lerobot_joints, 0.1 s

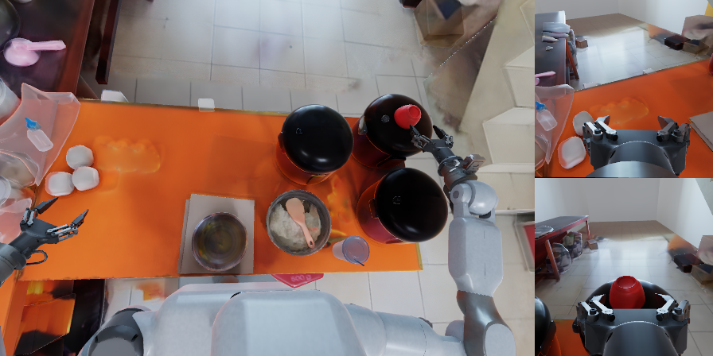R joints 27 -11 -57 86 83 -24 -17, 576 -632 320, 91 4 -41, 4 -100 -1, 89. L joints 134 -49 -114 -123 -53 34 48, 299 454 258, 77 -30 -56, -37 -93 -3, 89. Camera 154 25 1076, 28 -14 -95, -1 -99 15
{"right_j1.pos": 26.6, "right_j2.pos": -10.6, "right_j3.pos": -56.9, "right_j4.pos": 85.5, "right_j5.pos": 83.5, "right_j6.pos": -23.7, "right_j7.pos": -16.9, "right_grip.pos": 100, "left_j1.pos": 134.1, "left_j2.pos": -49.1, "left_j3.pos": -113.6, "left_j4.pos": -123.0, "left_j5.pos": -52.6, "left_j6.pos": 33.5, "left_j7.pos": 48.3, "left_grip.pos": 100}

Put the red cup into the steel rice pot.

{"right_j1.pos": 26.3, "right_j2.pos": -9.1, "right_j3.pos": -57.6, "right_j4.pos": 84.6, "right_j5.pos": 83.8, "right_j6.pos": -22.9, "right_j7.pos": -16.1, "right_grip.pos": 100, "left_j1.pos": 134.1, "left_j2.pos": -49.1, "left_j3.pos": -113.6, "left_j4.pos": -123.0, "left_j5.pos": -52.6, "left_j6.pos": 33.5, "left_j7.pos": 48.3, "left_grip.pos": 100}
